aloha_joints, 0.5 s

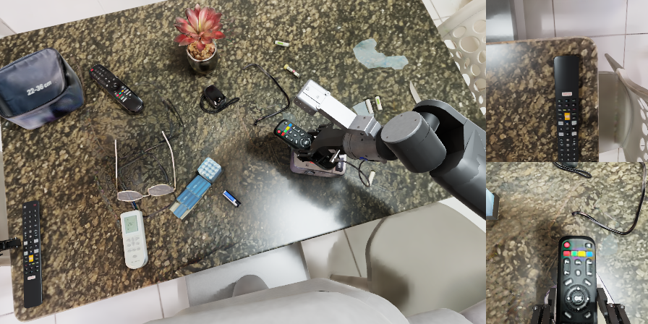R joints -3 65 -9 -132 66 67 -3, 340 -186 99, 37 33 -87, 66 -76 -1, 48. L joints -60 112 77 -116 77 -62 -10, 248 469 110, 17 0 -98, -1 100 0, 51. Camera 146 3 748, 27 -6 -96, -21 -98 0
[-1.052, 1.950, 1.343, -2.017, 1.338, -1.088, -0.176, 0.73, -0.058, 1.134, -0.162, -2.307, 1.155, 1.177, -0.055, 0.68]

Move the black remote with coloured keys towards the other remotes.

[-1.052, 1.950, 1.343, -2.017, 1.338, -1.087, -0.176, 0.73, 0.605, 0.877, -0.838, -2.136, 1.558, 1.190, -0.608, 0.38]
